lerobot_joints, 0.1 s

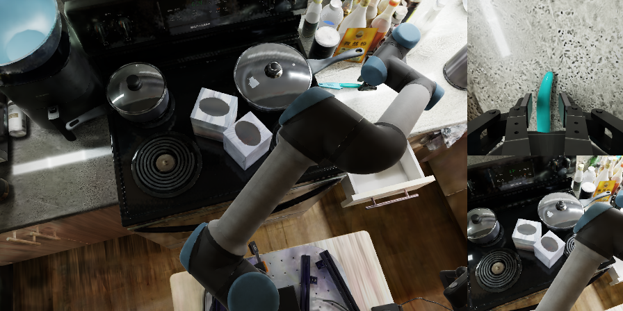R joints -245 -30 55 -115 -84 51, 497 -678 -14, 10 4 -99, -90 44 -7, 30. Camera 63 24 1038, 32 -14 -94, -39 -92 0
{"j1.pos": -244.8, "j2.pos": -29.9, "j3.pos": 54.8, "j4.pos": -115.2, "j5.pos": -83.8, "j6.pos": 51.2, "grip.pos": 35}

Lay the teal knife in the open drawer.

{"j1.pos": -244.4, "j2.pos": -28.8, "j3.pos": 54.1, "j4.pos": -115.3, "j5.pos": -83.8, "j6.pos": 51.4, "grip.pos": 35}
